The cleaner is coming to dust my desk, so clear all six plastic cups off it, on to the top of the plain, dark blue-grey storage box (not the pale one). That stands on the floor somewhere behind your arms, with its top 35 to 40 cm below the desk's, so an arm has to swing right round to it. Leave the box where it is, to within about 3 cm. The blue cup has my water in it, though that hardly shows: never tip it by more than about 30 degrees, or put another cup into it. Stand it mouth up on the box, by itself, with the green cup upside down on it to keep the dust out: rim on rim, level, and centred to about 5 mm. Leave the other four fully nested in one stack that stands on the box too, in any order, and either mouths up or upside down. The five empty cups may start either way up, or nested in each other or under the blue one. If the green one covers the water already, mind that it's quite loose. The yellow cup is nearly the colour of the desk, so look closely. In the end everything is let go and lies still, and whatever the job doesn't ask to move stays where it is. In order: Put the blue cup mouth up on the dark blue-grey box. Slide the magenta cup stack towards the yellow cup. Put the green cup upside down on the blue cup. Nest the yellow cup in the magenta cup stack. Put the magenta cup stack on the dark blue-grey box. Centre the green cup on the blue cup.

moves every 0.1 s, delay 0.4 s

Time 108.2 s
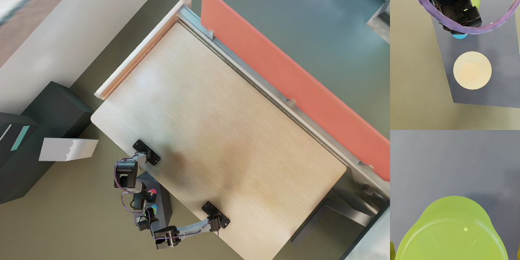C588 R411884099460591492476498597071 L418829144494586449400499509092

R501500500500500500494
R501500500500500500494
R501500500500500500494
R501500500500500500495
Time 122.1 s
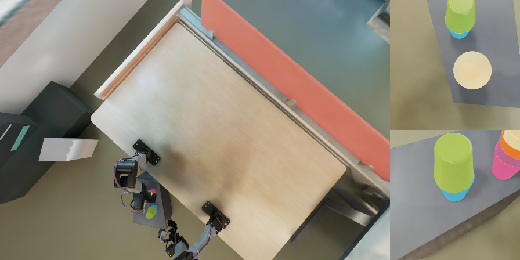C588 R450858087432569526531495595083 L418829144494586449400499509093

hold
hold
hold
hold
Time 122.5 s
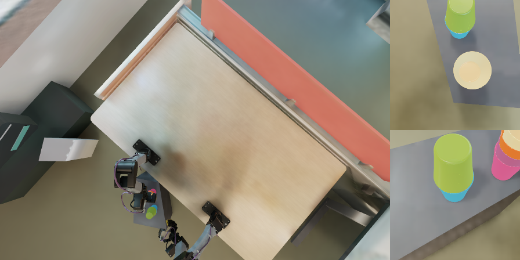C588 R450858087432569526531495595083 L418829144494586449400499509093

hold
hold
hold
hold
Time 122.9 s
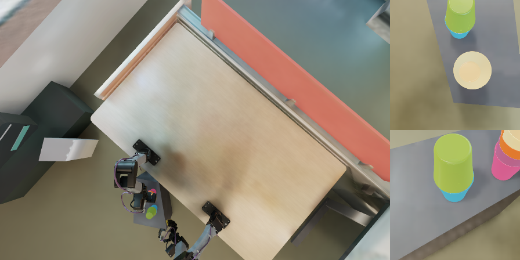C588 R450858087432569526531495595083 L418829144494586449400499509093

hold
hold
hold
hold
